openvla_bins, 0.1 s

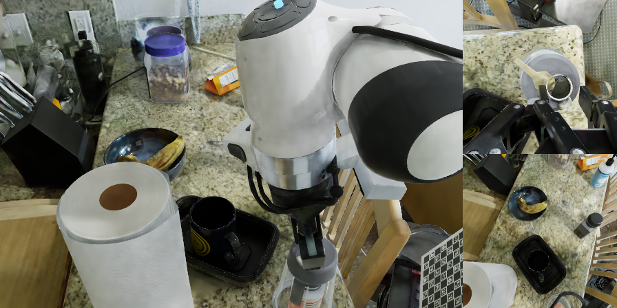R 109 134 550, 22 73 64, 2 66 -75, 40. Camera 628, 0 -77 -63

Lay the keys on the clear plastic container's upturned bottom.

128 126 126 129 129 127 143
